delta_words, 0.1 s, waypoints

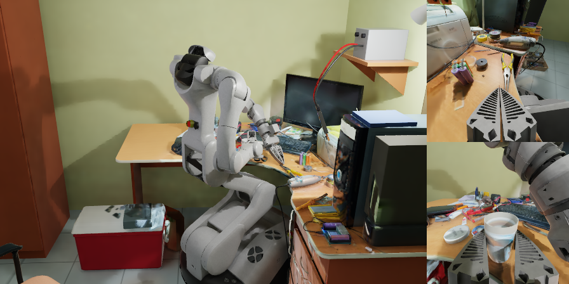R 195 796 2074, -4 34 94, 100 0 4, 77. L 374 832 1945, 40 69 -60, -84 0 -55, 0. Base. Camera 848, 0 34 94, 100 0 0

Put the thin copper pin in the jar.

R right 1 tipaway 0 close 40 L left 1 up 1 away 3 tipaway 0 B500500499
